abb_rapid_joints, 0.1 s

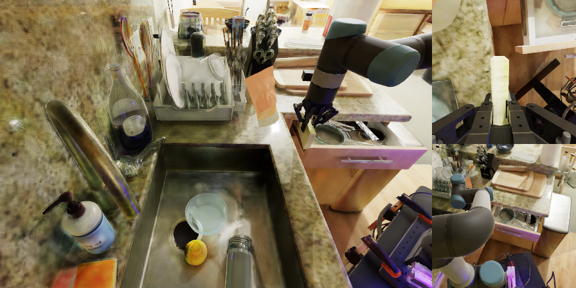R joints -190 -89 118 -119 -90 32, 465 51 92, -1 0 -100, -68 -74 1, 11. Camera 209 609 502, 59 -44 -68, -58 -81 2
MoveAbsJ [-190.4,-88.7,118.2,-119.0,-90.1,32.3], vmax, fine, tool0;
g_MoveTo 11.0;

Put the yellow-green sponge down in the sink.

MoveAbsJ [-181.3,-86.5,115.7,-119.4,-90.0,45.8], vmax, fine, tool0;
g_MoveTo 0.0;
